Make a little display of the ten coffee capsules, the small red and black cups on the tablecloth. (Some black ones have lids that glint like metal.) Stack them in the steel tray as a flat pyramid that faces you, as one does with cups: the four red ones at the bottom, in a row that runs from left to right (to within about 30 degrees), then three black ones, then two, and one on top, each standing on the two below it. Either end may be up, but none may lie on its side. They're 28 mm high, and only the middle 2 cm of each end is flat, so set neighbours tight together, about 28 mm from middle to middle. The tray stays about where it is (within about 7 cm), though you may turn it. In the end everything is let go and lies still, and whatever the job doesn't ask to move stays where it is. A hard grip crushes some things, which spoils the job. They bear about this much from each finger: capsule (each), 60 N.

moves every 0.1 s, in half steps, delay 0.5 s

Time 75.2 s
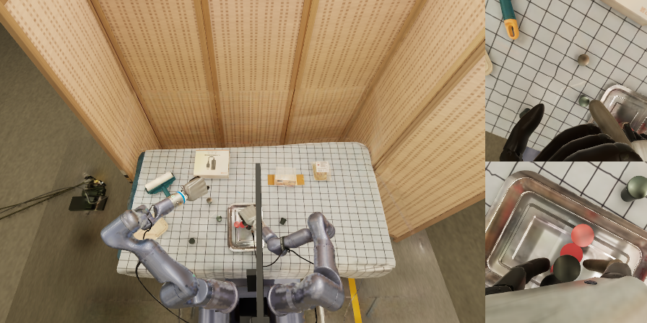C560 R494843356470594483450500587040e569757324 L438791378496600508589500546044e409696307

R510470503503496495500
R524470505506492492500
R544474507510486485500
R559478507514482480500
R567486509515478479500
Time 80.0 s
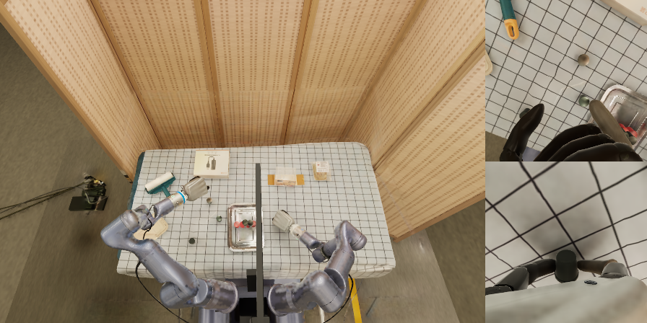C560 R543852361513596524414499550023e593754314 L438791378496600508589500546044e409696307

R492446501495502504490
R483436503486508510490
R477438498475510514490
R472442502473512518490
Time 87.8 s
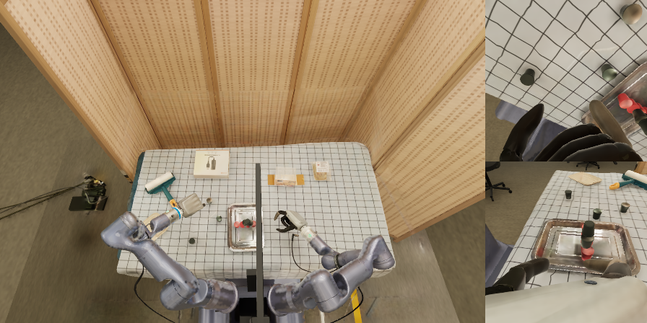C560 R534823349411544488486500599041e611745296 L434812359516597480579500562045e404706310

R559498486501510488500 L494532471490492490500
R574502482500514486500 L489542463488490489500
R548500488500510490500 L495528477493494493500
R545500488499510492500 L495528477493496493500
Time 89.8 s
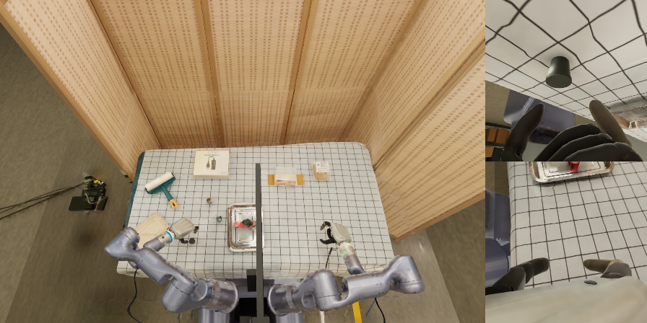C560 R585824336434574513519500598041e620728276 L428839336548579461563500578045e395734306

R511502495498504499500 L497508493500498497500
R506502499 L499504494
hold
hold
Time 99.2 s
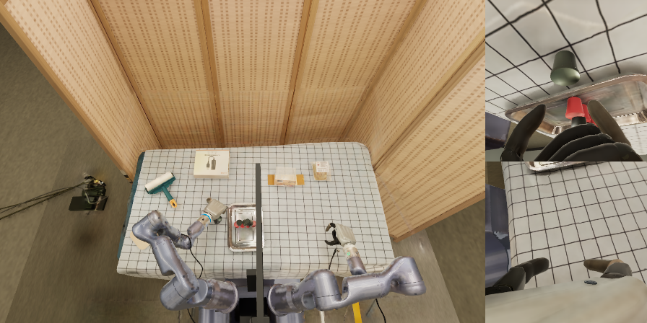C560 R590825335437576515523500597042e620727275 L463841362549583474546500589041e413737323

hold
hold
hold
L501516498
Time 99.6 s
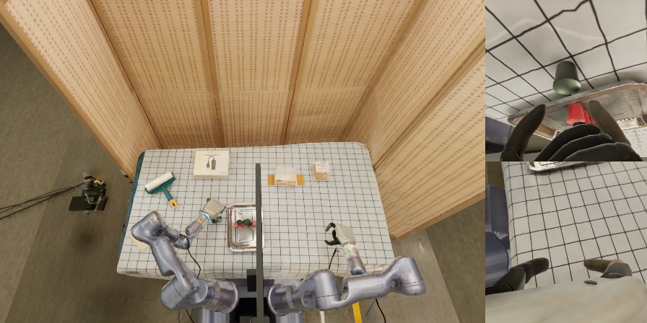C560 R590825335437576515523500597042e620727275 L461842363549584475546500589041e412738322

L501532498
L500538497
L500534497
L501526498499500502495
L501520498499500502495
L500510500502500501487
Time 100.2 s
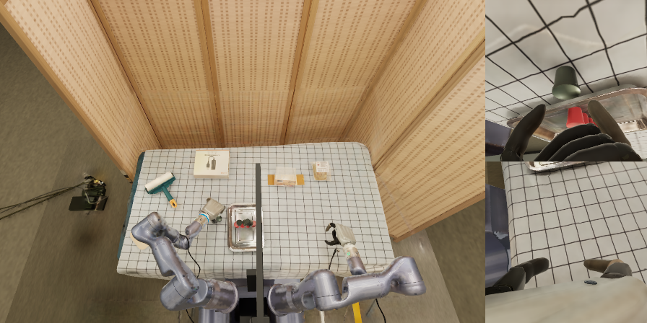C560 R590825335437576515523500597042e620727275 L460844363548584475546499589041e412740322

L500504500500500500488
L500500500500500500478
L499500502500500500484
L500500503500500500493
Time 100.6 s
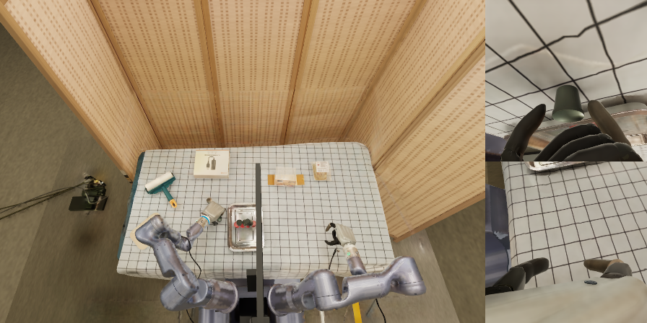C560 R590825335437576515523500597042e620727275 L460850363548584475546500589041e413745321

L500500503500500500493
L502498501500500500493
L500492500
L500488500
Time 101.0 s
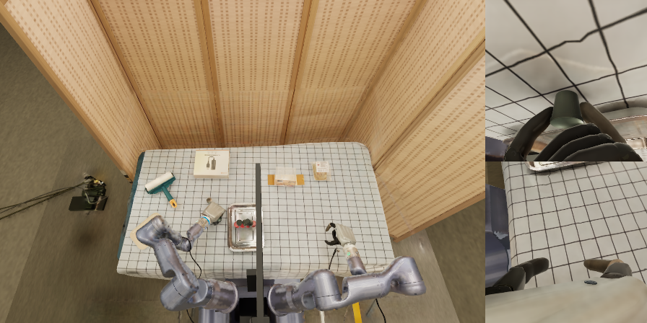C560 R590825335437576515523500597042e620727275 L460851363548584475546500589023e414746321

L500468503
L504450501
L515426503
L526414499
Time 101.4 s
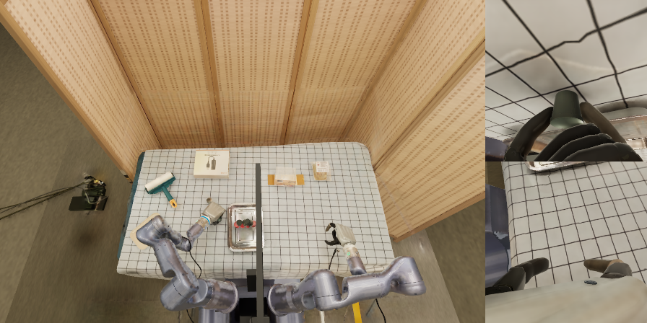C560 R590825335437576515523500597042e620727275 L460851363548584474546500589023e414746321

L551414494
L567422489503496500490
L575450484
L568476487
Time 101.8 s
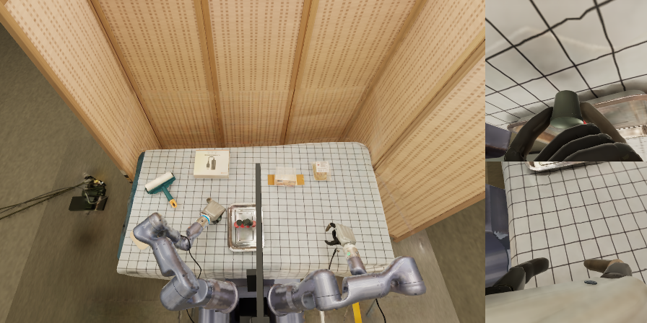C560 R590825335437576515523500597042e620727275 L461844362548584474547501588023e413739322

L559492486498496499490
L543494488
L533502492
L530508492
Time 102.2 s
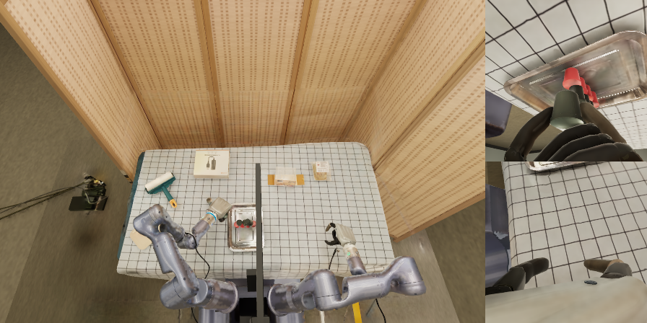C560 R590825335437576515523500597042e620727275 L472828360548585476546500589023e418729326

L530508492
L523506495
L518506496
L515506496
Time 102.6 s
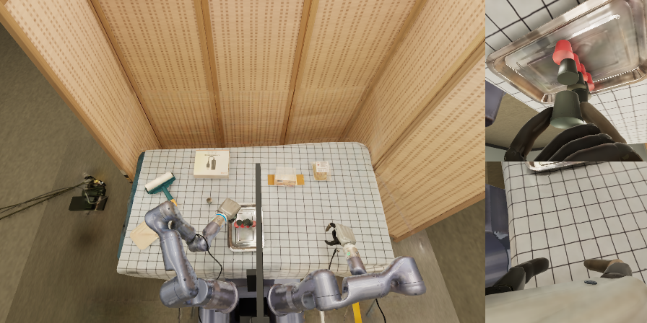C560 R590825335437576515523500597042e620727275 L482826357549584476544500590023e426730329

L514504498
L516504499
L516504499
L511502498
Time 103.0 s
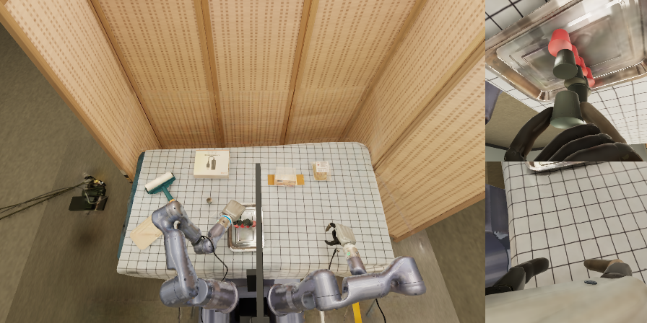C560 R590825335437576515523500597042e620727275 L487827356549584476544500590023e430733331

L506500499
hold
hold
hold
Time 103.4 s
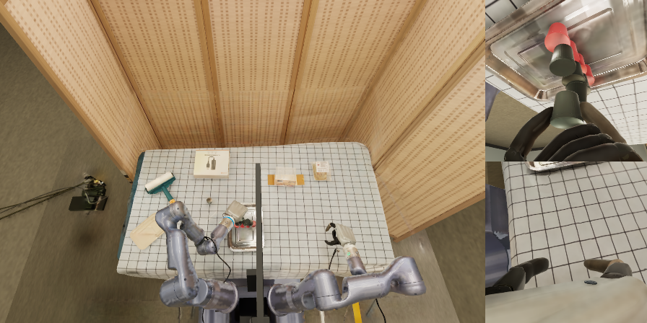C560 R590825335437576515523500597042e620727275 L490828355549584476544500590023e433735331

L500512500
L500522500
L500522497
L500518497500498500506
L498516499
L498518499
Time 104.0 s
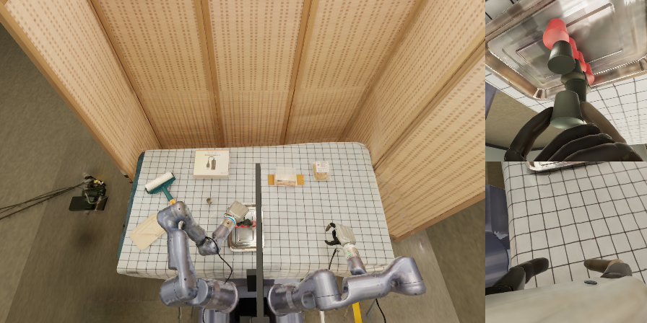C560 R590825335437576515523500597043e620727275 L491829355549584476544500590023e434736331

L498514499
L500512497
L501512498
L500510497498500499514
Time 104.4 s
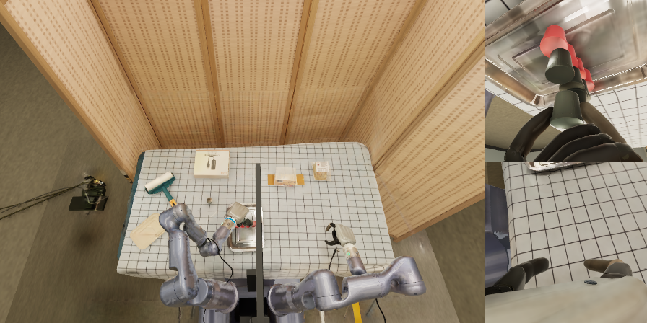C560 R590825335437576515523500597043e620727275 L491833355549584477544499590023e434739331

L500506497
hold
L498502499500500500495
L498502499
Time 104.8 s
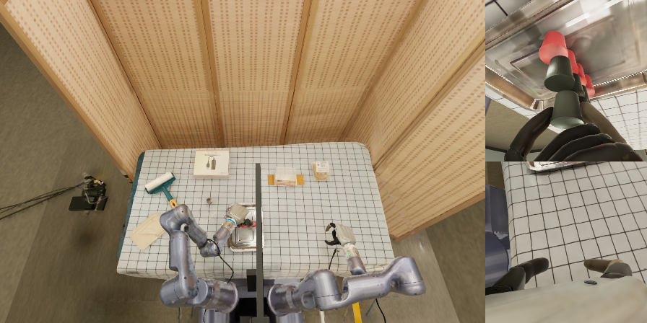C560 R590825335437576515523500597043e620727275 L491835355549584477543499590023e435741331

L498500499499500502504
L500500500500500500525
L502498501500500500521
L500500500500500500512
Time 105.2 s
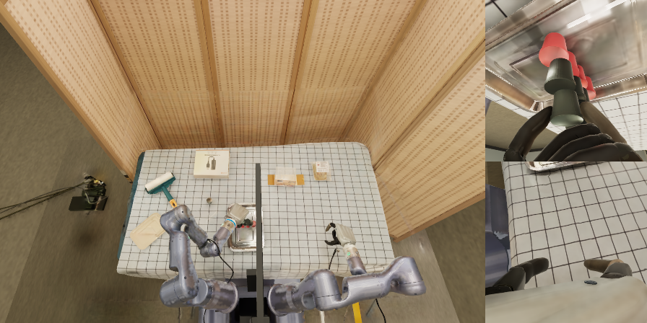C560 R590825335437576515523500597043e620727275 L491836355549584477543500590025e435742331

L500500500500500500505
hold
hold
L500490500
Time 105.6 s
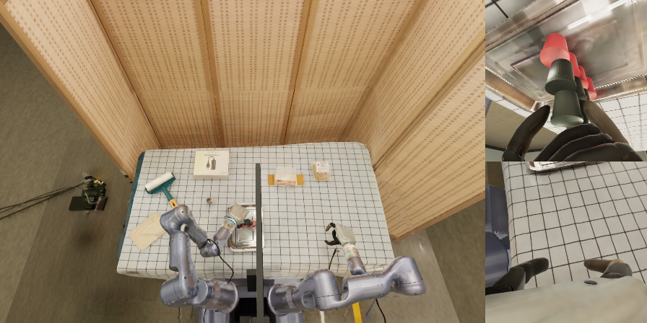C560 R590825335437576515523500597043e620727275 L491836355549584477543500590036e435742331

L500478500
L481476516
L464478531500496500500
L445486539499494502500
L442492540500494500500
L443496538
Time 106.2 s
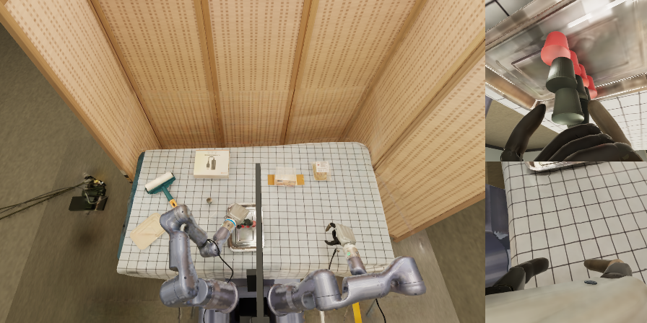C560 R590825335437576515523500597043e620727275 L491835355549584476543500590041e434741331

L445500537502496501500
L442502540499494502500
L438502542499494502500
L439504545502496501500
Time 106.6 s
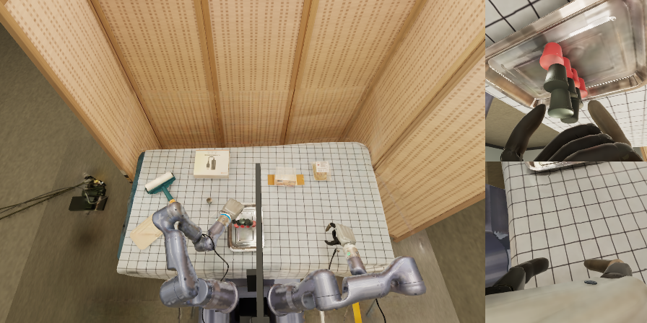C560 R590825335437576515523500597043e620727275 L484831361550584478541500591041e429734330

L438510542500496500500
L438512539499496502500
L439516540500496503500
L443520538499496502500
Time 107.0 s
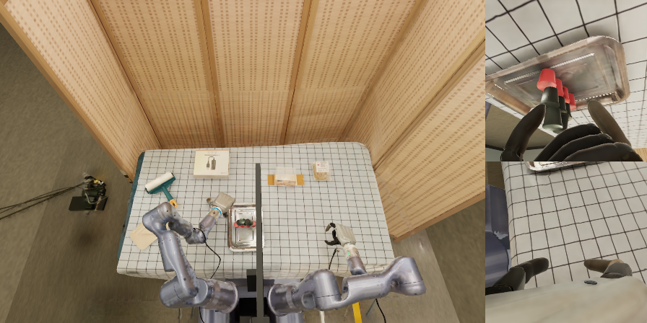C560 R590825335437576515523500597043e620727275 L473831369550584480538500593041e422730328

L450522533499496502500
L468516521
L478518514
L481520513500498500500
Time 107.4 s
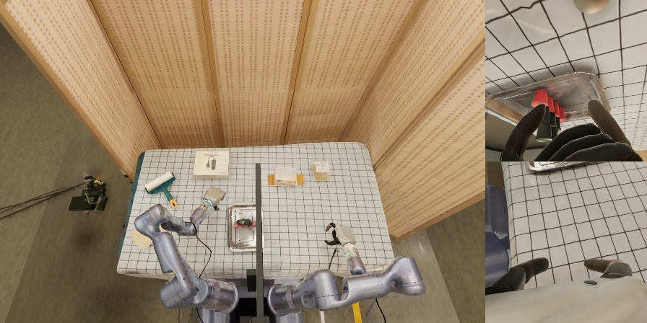C560 R590825335437576515523500597043e620727275 L461832378551584482535500594041e417729325

L480522511
L487518508
L491514506
L491510506
